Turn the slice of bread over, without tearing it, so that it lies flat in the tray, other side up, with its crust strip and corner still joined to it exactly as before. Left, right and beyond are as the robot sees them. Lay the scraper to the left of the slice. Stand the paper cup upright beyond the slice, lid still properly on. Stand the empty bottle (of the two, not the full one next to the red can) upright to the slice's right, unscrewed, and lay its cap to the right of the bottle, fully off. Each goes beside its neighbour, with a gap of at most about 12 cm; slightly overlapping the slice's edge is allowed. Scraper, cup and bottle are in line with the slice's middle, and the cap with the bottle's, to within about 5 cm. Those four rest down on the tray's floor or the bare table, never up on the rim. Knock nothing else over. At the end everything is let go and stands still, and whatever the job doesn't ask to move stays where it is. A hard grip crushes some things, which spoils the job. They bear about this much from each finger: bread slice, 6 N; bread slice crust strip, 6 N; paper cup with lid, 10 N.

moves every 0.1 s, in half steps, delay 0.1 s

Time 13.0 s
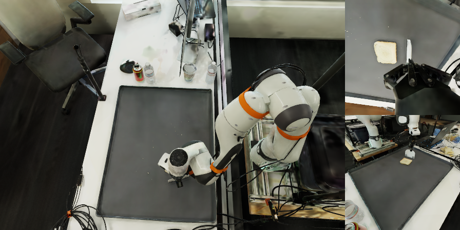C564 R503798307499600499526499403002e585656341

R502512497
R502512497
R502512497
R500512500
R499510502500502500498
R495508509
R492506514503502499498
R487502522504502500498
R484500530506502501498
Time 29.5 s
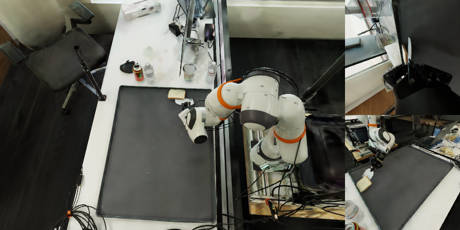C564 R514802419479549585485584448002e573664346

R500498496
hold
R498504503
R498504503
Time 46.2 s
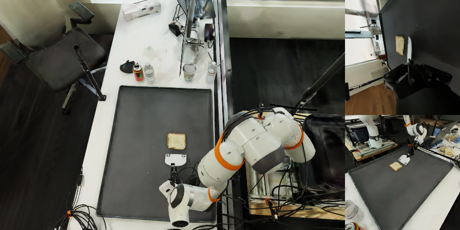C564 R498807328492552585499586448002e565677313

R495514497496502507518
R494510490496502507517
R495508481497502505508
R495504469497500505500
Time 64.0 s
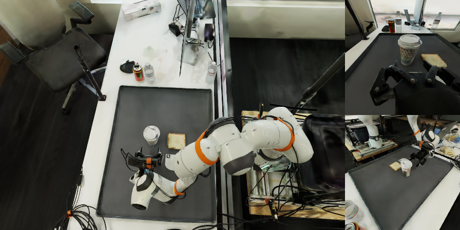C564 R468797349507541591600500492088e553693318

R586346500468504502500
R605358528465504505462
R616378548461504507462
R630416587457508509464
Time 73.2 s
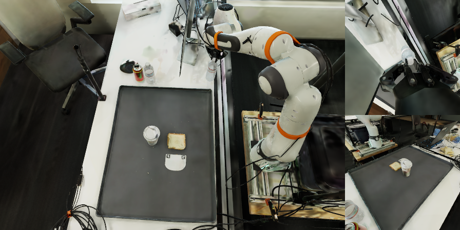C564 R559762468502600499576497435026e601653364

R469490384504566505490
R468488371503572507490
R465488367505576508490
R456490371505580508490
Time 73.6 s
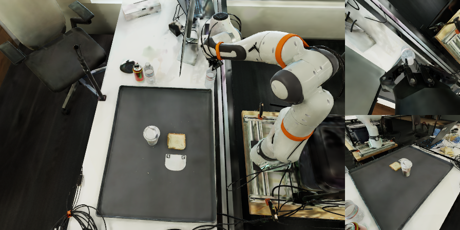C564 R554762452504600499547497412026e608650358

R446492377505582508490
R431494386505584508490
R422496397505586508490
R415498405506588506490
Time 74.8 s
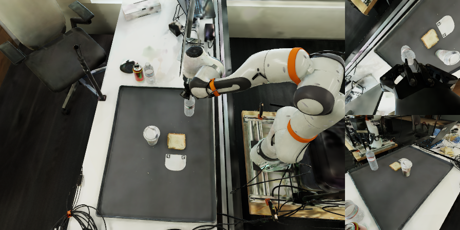C564 R518763404501600500422501437026e612647349

R405516434501586503490
R421526453499576502490
R435532468499566502490
R454538487499550502490
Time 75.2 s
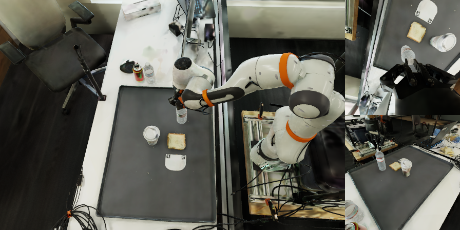C564 R508765394501600501404502473026e606648348

R469538498498536503490
R476534502498524503490
R480528502498516503490
R483522501498510503490
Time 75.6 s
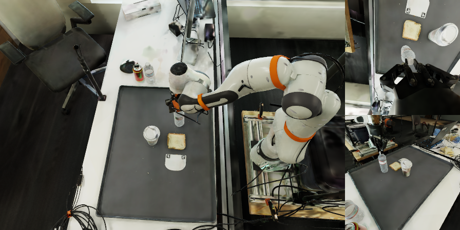C564 R506770394502600501401502487026e602649348

R484520500498506503490
R486520501
R487522499
R487526499
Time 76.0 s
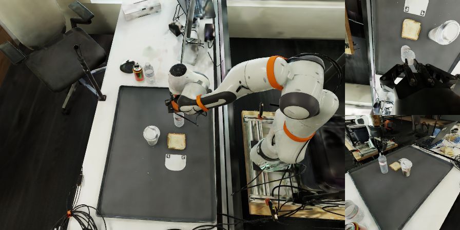C564 R506771394502600502401502488026e601650349

R488530497496500502490
R489530498496490502490
R489532498496478502490
R489532498496456502490
R489532498496440502490
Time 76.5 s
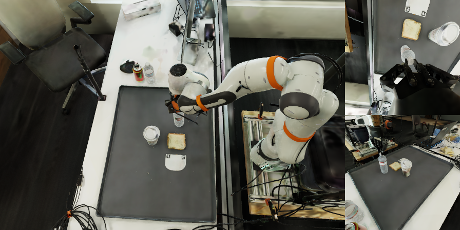C564 R505771394501600502402501479026e601650349

R492532498496424502490
R492532498496416500490
R495530497496410500490
R495530497496408500490
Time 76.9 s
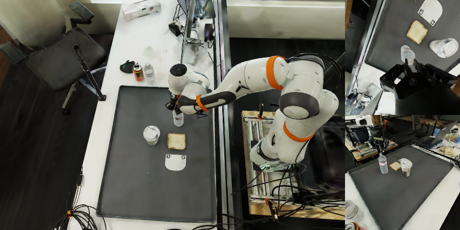C564 R505771394501600502418502442026e601650349

R494530499496408500490
R494530499496408500490
R494530499496408500490
R494530499496408500490
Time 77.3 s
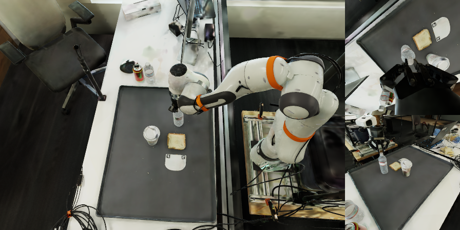C564 R505772394501600502454502411026e601650349

R494530499496408500490
R493530500496408500490
R493530500496406500490
R493530500496406500490
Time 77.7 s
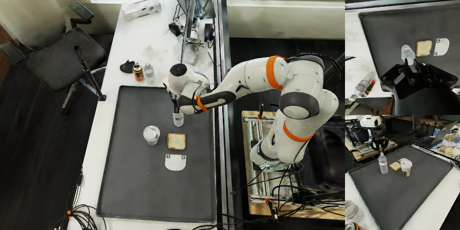C564 R505771394501600502499502400026e601650349

R494530499496412500490
R494530499496418500490
R494524499496436500490
R494520499496452500490
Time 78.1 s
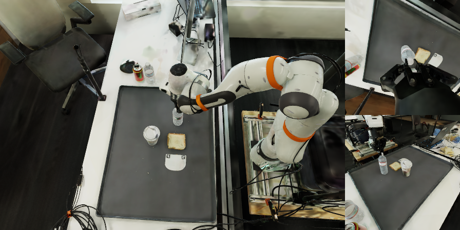C564 R505772394501600503540502408026e601650349

R494508499496470500490
R494496499496482500490
R494484499494490499490
R494470499494494499490
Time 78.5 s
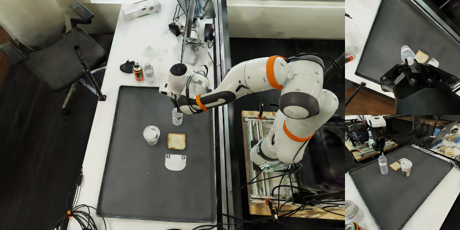C564 R505771394501600503550502414026e601650349

R494460499495496501490
R494456499495496501490
R497460498495496501490
R499466497495496501490
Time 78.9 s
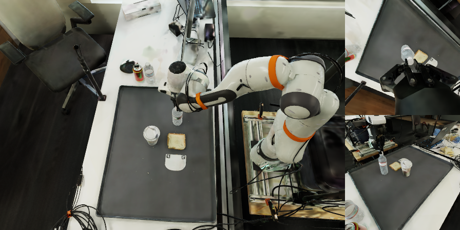C564 R504767394501600502551501414026e602649349

R499476497
R499484497
R499488497
R499490497
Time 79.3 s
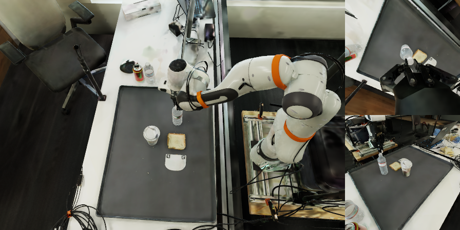C564 R504766394501600502551501414026e603649348

R499490497
R499492497
R499494497
hold
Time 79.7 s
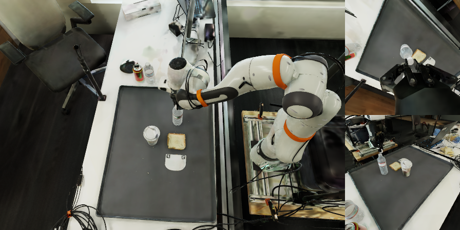C564 R504764394500600500552500415026e603649348

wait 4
R501502510500506500490
R501502522500510500490
R503504549500524500490
R504506572501536498490
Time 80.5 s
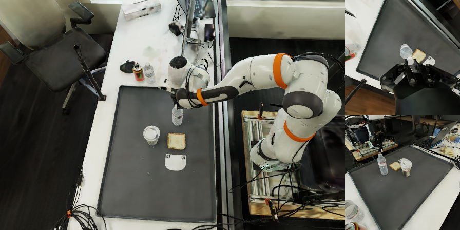C564 R505764396500600499550500413026e603649349

R503512600501548498490
R501520615501556498490
R498546613501556498490
R495568606502554497490
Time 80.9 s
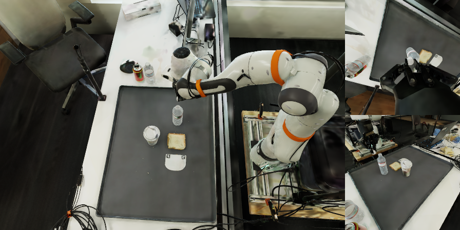C564 R507764410499600499527499404026e600651352

R488602586502546497490
R482628573504538498490
R481646556505528499490
R482654545505522499490
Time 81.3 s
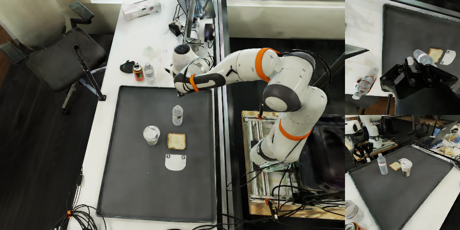C564 R508778420501600498508497400026e591655357

R482652534506514501490
R482648526506510501490
R483634520506506501490
R484624516
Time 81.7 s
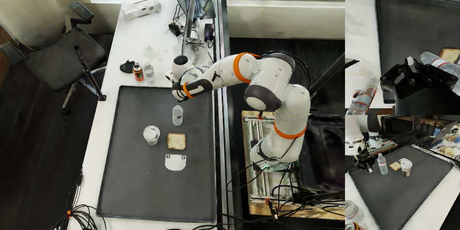C564 R508800422501600498502498400026e580662362

R484600516
R484580516
R485556517
R485540517
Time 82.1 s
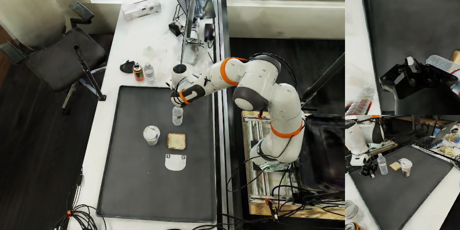C564 R508812422502600498501498400026e574668365

R486530515505498503490
R487528513505498503490
R488524512
R488522512
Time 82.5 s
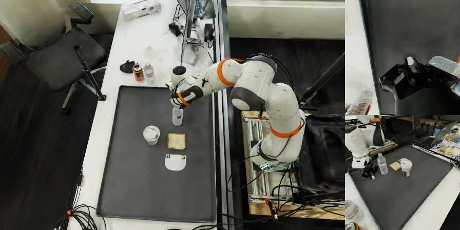C564 R508815423502600498502498400026e572670366

R490518513505498503519
R490514513505498503519
R490504513505500503519
R491494511505500503511
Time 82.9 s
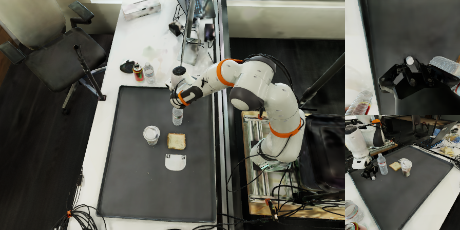C564 R507815423502600499502499400043e572671366

R492472509
R496450507
R500412504
R504380500
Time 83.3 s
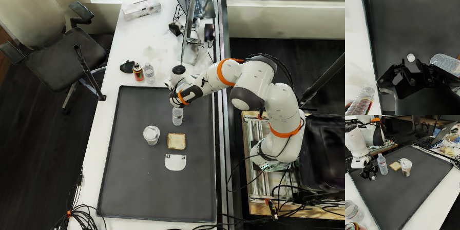C564 R505811424499600500502500400045e574668365

R511344497
R515322495
R517310491
R520306491
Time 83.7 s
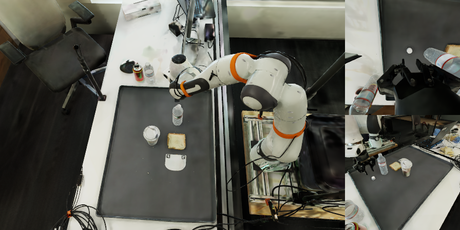C564 R504788425498600499503499400045e583661361

R521324492503502495500
R521342492503502495500
R519386495504504493500
R518422497504504493500
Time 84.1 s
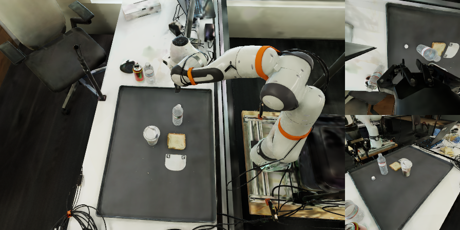C564 R504762424497600498504498400045e594654357

R516462500504504493500
R515488502505504491500
R514500504505504491500
R514502504505504491500
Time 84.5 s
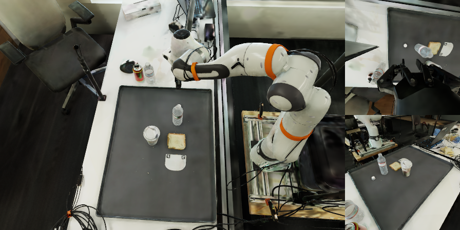C564 R505757423497600498504498400045e597652355

R511502504505504491500
R513502505505504491500
R510502503504502493500
R505502503
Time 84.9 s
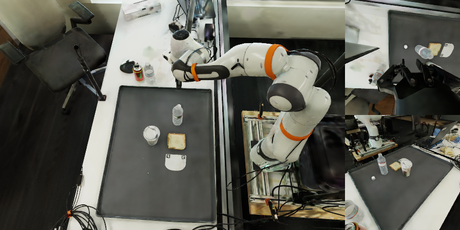C564 R506757424500600500503500400045e597652355

hold
hold
hold
hold
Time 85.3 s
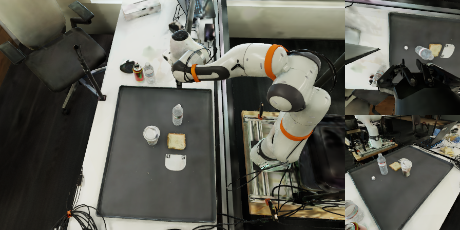C564 R506757424501600500502500400045e597652355

hold
hold
hold
hold
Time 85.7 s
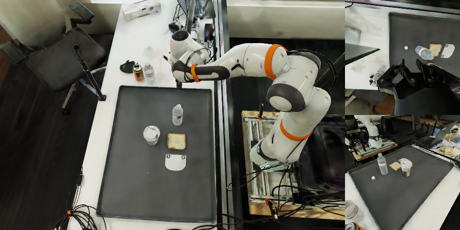C564 R506757424501600500502500400045e597652355

hold
hold
hold
hold
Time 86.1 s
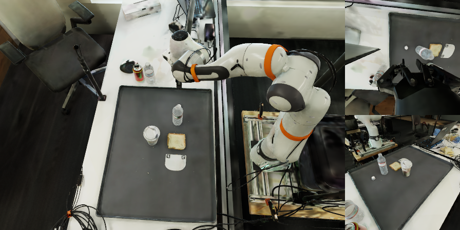C564 R506757424501600500502500400045e597652355

hold
hold
hold
hold
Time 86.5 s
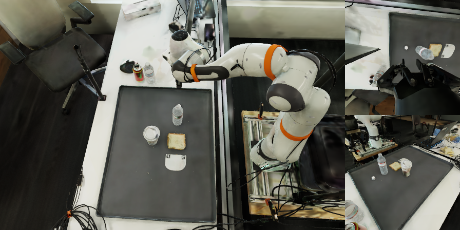C564 R506757424501600500502500400045e597652355

done
